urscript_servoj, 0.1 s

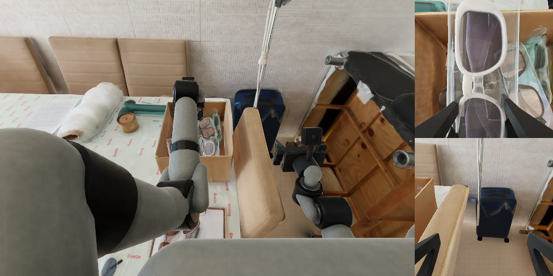R joints 40 15 0 -146 0 23 0, 486 -197 225, 98 0 -18, 1 -100 4, 89. L joints -11 -19 2 -92 -21 70 -6, 665 124 189, 61 0 -79, -1 -100 -1, 37. Torso joints 708. Base. Camera 64 61 683, 70 0 -72, 0 -100 0
servoj([0.6993, 0.2699, 0.0036, -2.5404, 0.0013, 0.4088, -0.0001]) # right
rq_move(2) # right
servoj([-0.1970, -0.3372, 0.0419, -1.6122, -0.3751, 1.2254, -0.1075]) # left
rq_move(149) # left
set_torso([0.708])
set_base([0.000, 0.000, 0.0000])

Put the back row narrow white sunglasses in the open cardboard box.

rq_move(3) # right
servoj([-0.2233, -0.3445, 0.0652, -1.5452, -0.3776, 1.2172, -0.1075]) # left
rq_move(162) # left
set_base([0.000, 0.000, 0.0002])
